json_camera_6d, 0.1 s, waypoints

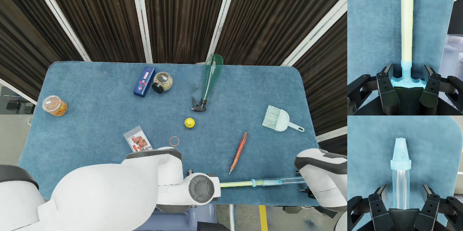R 552 284 808, 0 35 94, 6 93 -35, 60. L 68 307 793, -1 36 93, 6 93 -35, 54. Camera 870, 1 -35 -94
{"right": {"position": [0.552, 0.284, 0.808], "rotation": [0.998, -0.051, 0.021, 0.055, 0.934, -0.354], "gripper": 0.060}, "left": {"position": [0.068, 0.307, 0.793], "rotation": [0.998, -0.049, 0.033, 0.058, 0.933, -0.354], "gripper": 0.054}}

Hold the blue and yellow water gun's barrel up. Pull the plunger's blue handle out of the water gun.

{"right": {"position": [0.547, 0.279, 0.794], "rotation": [0.998, -0.044, 0.034, 0.053, 0.933, -0.355], "gripper": 0.060}, "left": {"position": [0.068, 0.301, 0.779], "rotation": [0.998, -0.044, 0.035, 0.054, 0.935, -0.350], "gripper": 0.054}}
